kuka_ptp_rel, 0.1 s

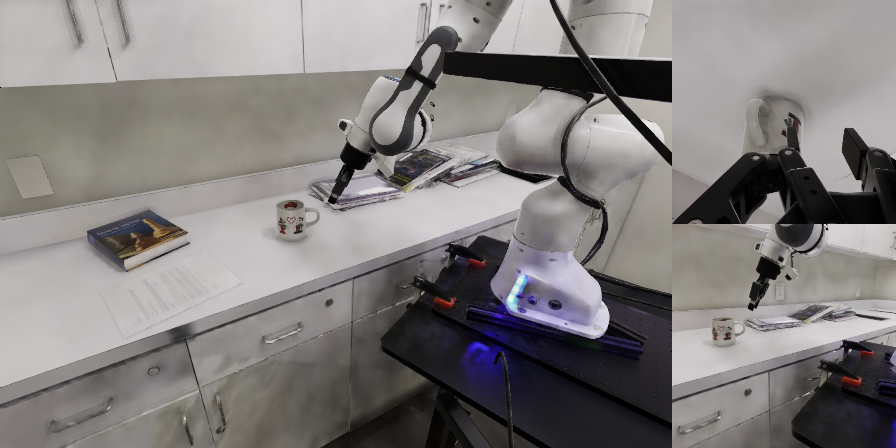R joints -64 11 63 -153 -5 182 -26, 516 43 168, 40 15 -90, -45 89 -5, 39. Camera -49 747 555, 55 -69 -47, -78 -62 0

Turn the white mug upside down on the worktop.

PTP_REL {A1 -2.23, A2 3.58, A3 -0.45, A4 0.73, A5 -3.09, A6 0.03, A7 -2.17}
GRIP(39.3)
